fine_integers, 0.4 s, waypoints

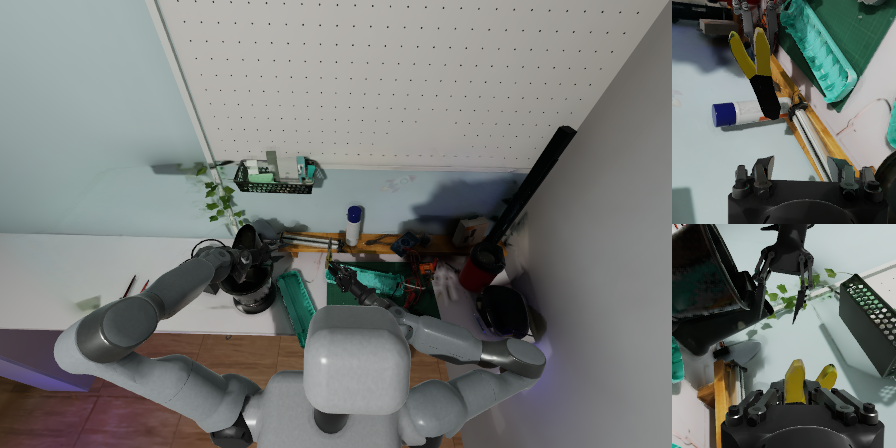R 475 21 235, 70 71 1, 24 -25 94, 22. L 520 183 242, 58 -62 -53, -29 45 -85, 62. Camera -108 0 1118, 66 0 -75, 2 -100 2
47455,2125,23472,10793,17088,19963,2244,52003,18265,24199,-7936,23141,-12412,6155

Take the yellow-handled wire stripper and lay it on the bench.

47557,1981,23704,10738,17013,19991,0,55149,5779,22998,-9618,23172,-15259,6174
